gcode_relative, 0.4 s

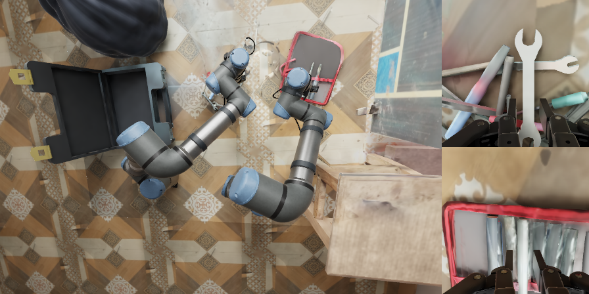R 576 -424 56, -4 -34 -94, 12 93 -34, 22. L 572 -47 29, -22 17 -96, 14 -97 -20, 26. Camera 470 -143 1175, -21 9 -97, 10 -99 -12

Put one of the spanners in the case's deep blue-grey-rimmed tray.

T2 G91 G1 X0.6 Y-0.3 Z0.7 A0.0 B-0.1 C0.4 S0.5
